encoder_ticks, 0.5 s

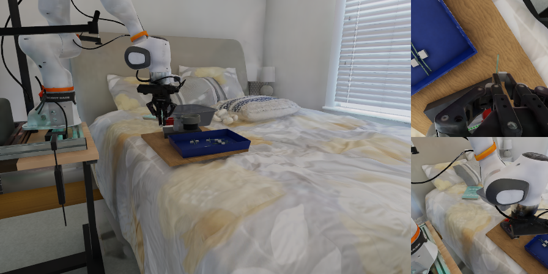R joints -42 15 15 -147 2 160 -86, 402 -181 110, 2 8 -100, -83 55 3, 15. Camera 164 -1309 344, 35 90 -25, 93 -36 0
1567,2213,2223,374,2075,3870,1065,15

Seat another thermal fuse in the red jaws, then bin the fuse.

1557,2148,2314,272,2070,3914,877,0
